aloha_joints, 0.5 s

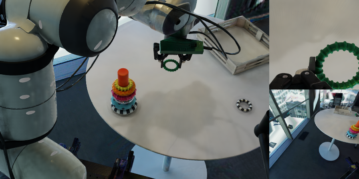R joints -17 14 -5 -117 3 132 -38, 554 -217 167, 3 2 -100, -24 97 1, 63. Camera -210 -283 881, 64 17 -75, 27 -96 0
[-0.295, 0.249, -0.093, -2.046, 0.054, 2.298, -0.656, 0.72]

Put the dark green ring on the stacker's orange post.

[-0.230, -0.029, -0.048, -2.279, -0.015, 2.235, -0.487, 0.25]
